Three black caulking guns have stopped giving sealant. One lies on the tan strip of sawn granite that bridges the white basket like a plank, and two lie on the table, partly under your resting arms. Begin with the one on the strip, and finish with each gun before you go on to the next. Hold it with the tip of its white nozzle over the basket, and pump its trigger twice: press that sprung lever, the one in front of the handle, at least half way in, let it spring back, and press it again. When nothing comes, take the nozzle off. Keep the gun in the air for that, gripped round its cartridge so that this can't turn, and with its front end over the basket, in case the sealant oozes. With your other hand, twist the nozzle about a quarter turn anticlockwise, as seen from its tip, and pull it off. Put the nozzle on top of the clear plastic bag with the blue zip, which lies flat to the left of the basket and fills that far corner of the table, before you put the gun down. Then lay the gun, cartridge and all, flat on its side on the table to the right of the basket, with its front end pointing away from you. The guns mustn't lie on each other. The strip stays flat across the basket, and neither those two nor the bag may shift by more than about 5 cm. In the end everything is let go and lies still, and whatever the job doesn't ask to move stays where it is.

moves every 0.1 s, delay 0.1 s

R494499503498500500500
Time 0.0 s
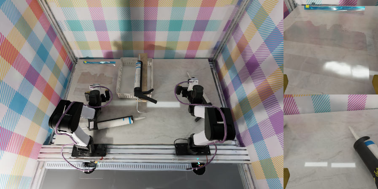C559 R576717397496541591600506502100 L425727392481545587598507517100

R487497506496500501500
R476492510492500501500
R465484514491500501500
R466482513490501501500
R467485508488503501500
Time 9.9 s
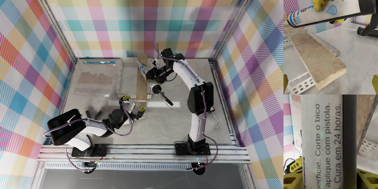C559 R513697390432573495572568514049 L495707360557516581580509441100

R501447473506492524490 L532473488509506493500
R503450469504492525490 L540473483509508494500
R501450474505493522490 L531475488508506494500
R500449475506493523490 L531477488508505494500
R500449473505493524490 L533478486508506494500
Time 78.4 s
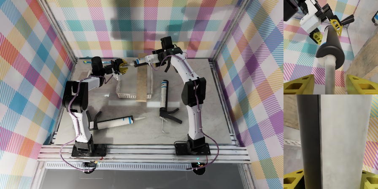C559 R522697435459574553476435572049 L480690416594505534503597477036

L513501509499496500500
L512501508498497500500
L511502508498497500500
L512502507498497500500
L512502507498497499500
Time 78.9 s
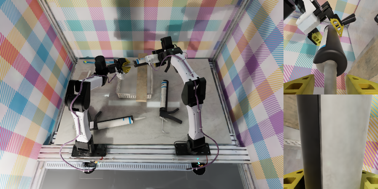C559 R522697435459574553476435572049 L484690418594506535502597477036

L510502505498497499500
L507501504499497499500
L504499504
L504498503
L504499503
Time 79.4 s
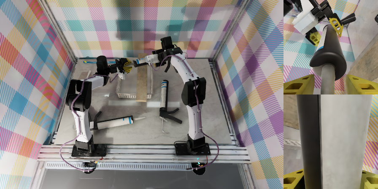C559 R522697434459574553476435572049 L485691419593506535502597476036

L504498503
L504498502
L502498502
L501498501
hold
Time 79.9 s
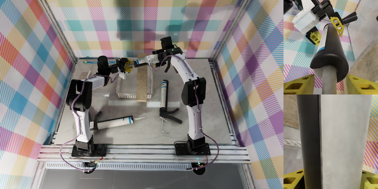C559 R522698434459574553476435572049 L486691420593506537503597475036

hold
hold
hold
hold
hold
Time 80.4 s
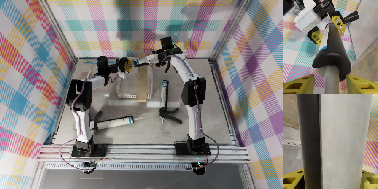C559 R522698434459574553476435572049 L486690420593505537504597476036

L500501500499501500464
L500501500499501500464
L500500500500501500485
L500500500500500500485
L500500500500500500485
L499500500479499493490
L499500500459498484490
